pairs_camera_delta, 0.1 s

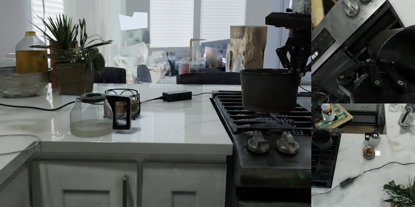R 381 -63 1023, -6 97 25, -70 -22 68, 4. Camera 295, 1 -98 -21

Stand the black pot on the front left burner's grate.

position x=+20 y=+22 z=-12 rotation rx=+1.9 ry=+6.4 rz=+2.3 grip=-4
